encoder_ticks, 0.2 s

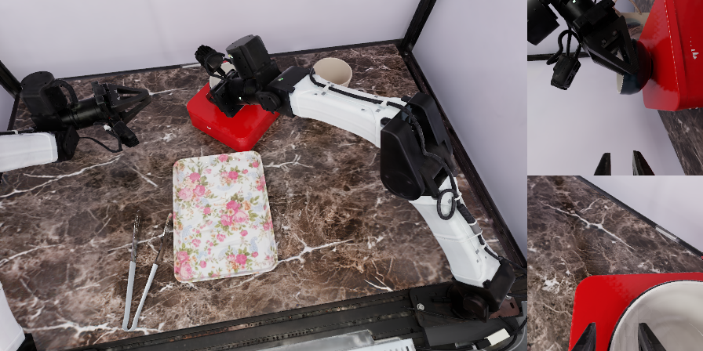R joints 41 142 122 -16 -5 -5, 525 24 118, 58 56 -59, 70 -71 2, 33. L joints -7 131 81 42 67 100, 511 181 147, 27 -96 -6, 1 7 -100, 18. Camera -35 4 716, 48 -8 -88, -16 -99 0
2509,3662,3441,1861,1992,1988,33,1965,3541,2965,2525,2809,3186,18

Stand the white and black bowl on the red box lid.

2508,3655,3439,1859,1993,1991,34,1965,3541,2965,2525,2809,3186,18
